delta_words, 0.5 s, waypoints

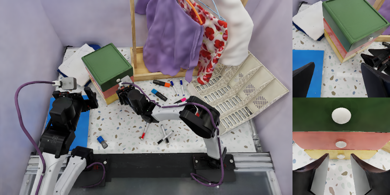R -121 848 498, -57 23 79, 81 -1 59, 43. L -256 683 383, -3 29 96, 99 -13 6, 87. Camera 973, 1 88 48, 100 -1 0

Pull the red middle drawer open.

R right 1 away 1 tipaway 0 close 1 L right 0
